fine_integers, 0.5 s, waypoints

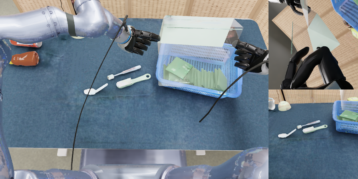R 437 -350 279, 84 49 22, 43 -37 -82, 17, tips -27 99 107, -49 114 132, -46 76 90, -56 72 72, -63 75 50. L 458 -97 283, 30 -95 4, 55 14 -82, 18, tips 20 96 109, 46 113 133, 39 78 82, 46 78 64, 56 80 46. Camera -2 -6 795, 47 -1 -88, -2 -100 0
43730,-34982,27944,-14388,3532,-13396,1673,-2720,9886,10715,-4873,11424,13220,-4574,7568,8969,-5607,7229,7219,-6336,7470,5045,45841,-9737,28302,2691,17971,-17044,1780,2046,9646,10864,4589,11312,13283,3857,7823,8245,4635,7828,6362,5636,8039,4631

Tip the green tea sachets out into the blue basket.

39865,-28894,26944,-15798,4203,-10824,1532,-2735,9873,10746,-4877,11451,13229,-4574,7568,8969,-5604,7229,7215,-6334,7470,5043,40931,-5626,27302,277,19670,-17496,1640,2107,9585,11002,4596,11374,13304,3857,7823,8245,4631,7829,6357,5635,8039,4631
